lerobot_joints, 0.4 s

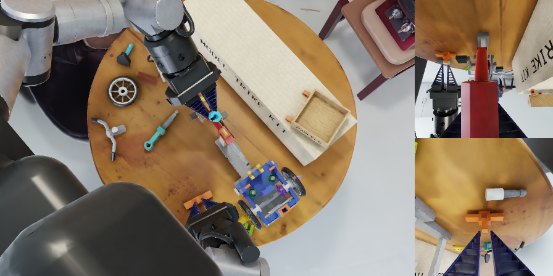R joints -7 -18 49 -78 -33 36 47, 185 12 52, 13 45 -89, -96 26 -1, 18. L joints -38 43 -52 -54 115 60 19, 333 136 167, -7 -66 -74, 99 -10 0, 13. Camera 166 -33 1312, 11 12 -99, 74 -67 0
{"right_j1.pos": -6.9, "right_j2.pos": -18.4, "right_j3.pos": 48.7, "right_j4.pos": -78.4, "right_j5.pos": -33.3, "right_j6.pos": 35.9, "right_j7.pos": 46.8, "right_grip.pos": 17, "left_j1.pos": -38.3, "left_j2.pos": 42.7, "left_j3.pos": -52.3, "left_j4.pos": -53.6, "left_j5.pos": 115.5, "left_j6.pos": 59.6, "left_j7.pos": 19.1, "left_grip.pos": 13}

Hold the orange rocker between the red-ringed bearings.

{"right_j1.pos": -8.3, "right_j2.pos": -16.6, "right_j3.pos": 49.2, "right_j4.pos": -74.1, "right_j5.pos": -34.5, "right_j6.pos": 33.9, "right_j7.pos": 45.7, "right_grip.pos": 17, "left_j1.pos": -38.3, "left_j2.pos": 42.7, "left_j3.pos": -52.3, "left_j4.pos": -53.6, "left_j5.pos": 115.5, "left_j6.pos": 59.6, "left_j7.pos": 19.1, "left_grip.pos": 0}
